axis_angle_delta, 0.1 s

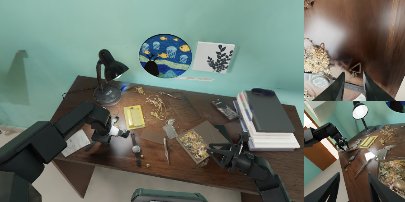R 405 -188 132, 40 91 -9, 76 -38 -53, 46. L 462 231 26, 1 1 -100, -99 11 -1, 30. Camera 35 25 811, 65 2 -76, 7 -100 3

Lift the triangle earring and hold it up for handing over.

right position: 0.0 0.0 0.0; rotation: 0.93 0.18 0.32 0.1; gripper: 4.5
left position: -0.2 -0.2 -0.8; rotation: -0.40 0.85 -0.36 0.8; gripper: 3.0
